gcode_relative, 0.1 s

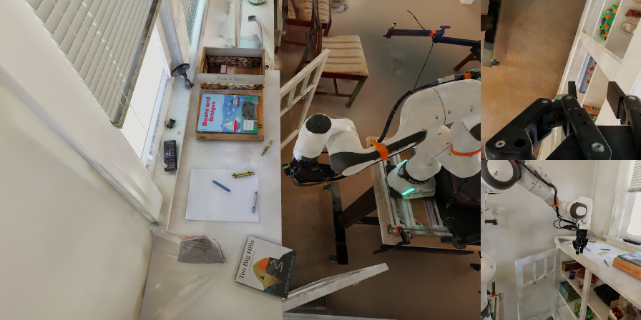R 575 133 37, 0 2 -100, 95 31 1, 37. Camera 763 595 1024, 4 -46 -89, -100 -9 1

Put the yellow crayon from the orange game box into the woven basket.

G91 G1 X14.2 Y-15.2 Z3.7 A-3.4 B-0.1 C-5.0 S36.5
